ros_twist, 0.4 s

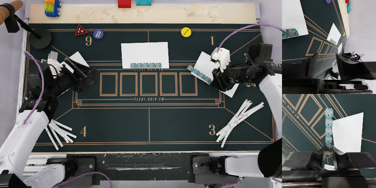R 349 -296 80, 19 50 -85, 72 -65 -22, 23. L 371 208 119, 61 -48 -63, 41 -48 77, 65. Camera 209 17 813, 12 -1 -99, -1 -100 1

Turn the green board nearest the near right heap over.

right_twist: {linear: {x: -0.012, y: -0.090, z: -0.037}, angular: {x: -0.02, y: -0.35, z: 0.20}}
right_gripper: {position: 0.017}
left_twist: {linear: {x: -0.030, y: 0.115, z: -0.021}, angular: {x: 0.42, y: -0.06, z: 0.18}}
left_gripper: {position: 0.065}
